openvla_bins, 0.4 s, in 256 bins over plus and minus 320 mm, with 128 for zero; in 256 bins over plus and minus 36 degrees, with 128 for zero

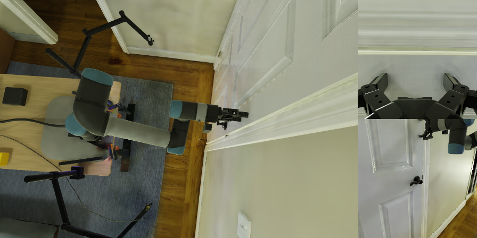R 265 -7 856, 99 12 -1, -1 18 98, 85. Camera 1323, 0 -18 -98

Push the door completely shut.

130 128 128 127 130 128 255
